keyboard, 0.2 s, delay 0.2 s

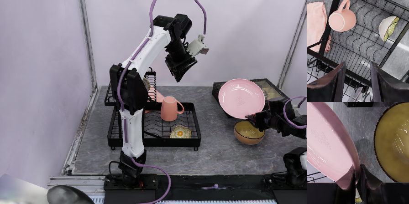R 417 652 869, -9 44 89, 26 88 -40, 7. L 95 461 894, 35 85 40, 39 26 -89, 35. Camera 790, 0 55 83, 100 0 0

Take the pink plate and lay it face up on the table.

R> d29 f5 s3 k3 e3 j1 x7 L> a27 r10 s9 i3 e1 j3 x1
